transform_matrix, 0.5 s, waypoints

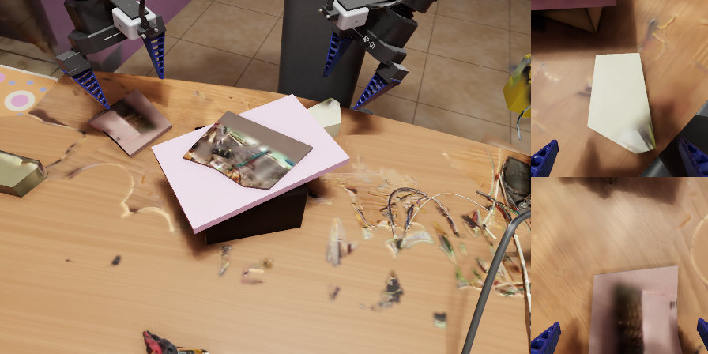R 265 -309 94, 18 28 -94, 84 -55 0, 103. L 181 23 86, 29 -37 -88, -79 -61 0, 91. Camera 722 -28 519, -60 -8 -79, -18 98 4
right matrix: 0.516 0.836 0.183 0.265 0.790 -0.548 0.276 -0.309 0.332 0.002 -0.943 0.094; gripper: 0.103
left matrix: 0.537 -0.793 0.287 0.181 -0.699 -0.609 -0.375 0.023 0.472 0.001 -0.882 0.086; gripper: 0.091

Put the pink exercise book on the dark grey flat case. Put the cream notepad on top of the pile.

right matrix: 0.558 0.804 0.204 0.245 0.755 -0.594 0.276 -0.352 0.343 0.000 -0.939 0.076
left matrix: 0.537 -0.794 0.286 0.181 -0.700 -0.609 -0.374 0.023 0.471 0.000 -0.882 0.086
